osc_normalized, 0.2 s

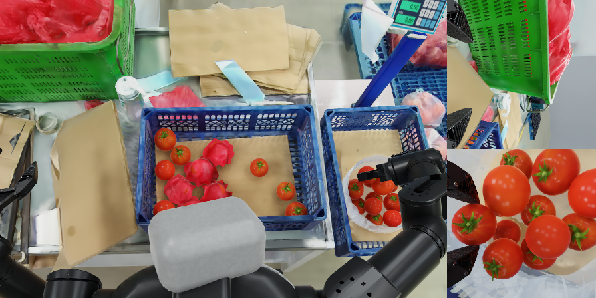R 440 -536 115, 22 21 -95, -28 95 14, 61. L 377 455 509, 90 -34 -26, -35 -94 1, 92. Camera 12 -26 1397, 38 -1 -92, -2 -100 1

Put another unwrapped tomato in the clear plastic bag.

[0.005, 0.006, -0.034, 0.000, 0.000, 0.000, -0.26, 0.000, 0.000, 0.000, 0.000, 0.000, 0.000, -1.00]
